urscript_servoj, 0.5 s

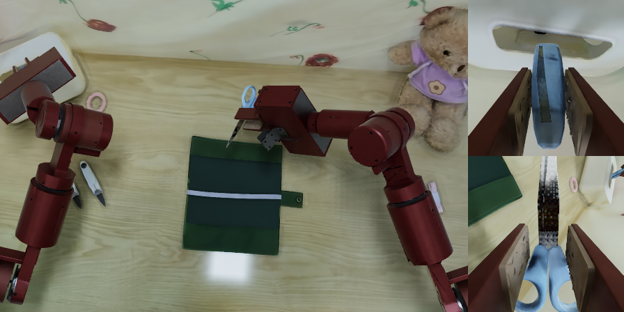R joints -24 97 62 -64 -125 -72 54, 539 43 144, 12 78 -61, 36 54 76, 23. L joints 16 82 110 68 -164 90 127, 594 471 129, 49 49 -72, -70 72 1, 18. Camera 281 37 1106, 19 2 -98, 11 -99 0
servoj([-0.4171, 1.6975, 1.0757, -1.1249, -2.1825, -1.2557, 0.9340]) # right
rq_move(177) # right
servoj([0.2866, 1.4388, 1.9171, 1.1859, -2.8686, 1.5628, 2.2252]) # left
rq_move(191) # left

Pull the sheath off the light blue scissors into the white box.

servoj([-0.4208, 1.7003, 1.0708, -1.1367, -2.1920, -1.2572, 0.9492]) # right
rq_move(213) # right
servoj([0.3182, 1.4859, 1.8108, 1.0844, -2.7823, 1.4248, 2.2531]) # left
rq_move(156) # left
